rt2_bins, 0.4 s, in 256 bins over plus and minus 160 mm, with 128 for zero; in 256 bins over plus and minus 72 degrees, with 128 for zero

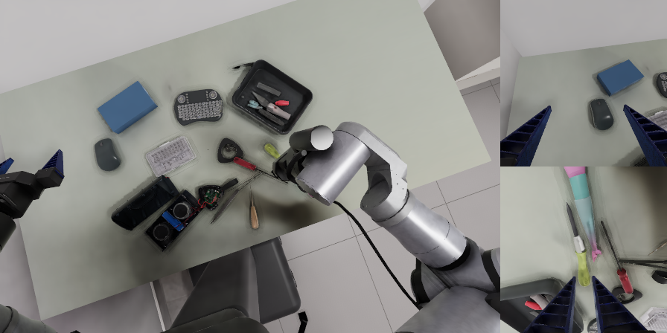R 274 -307 57, 15 6 -99, -38 93 0, 24. L 435 211 195, 79 -14 -60, -16 -99 2, 103. Camera 214 -191 702, 11 -4 -99, -33 -94 0

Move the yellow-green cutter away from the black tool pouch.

0 134 129 112 128 128 132 193 128 128 128 128 128 128 0
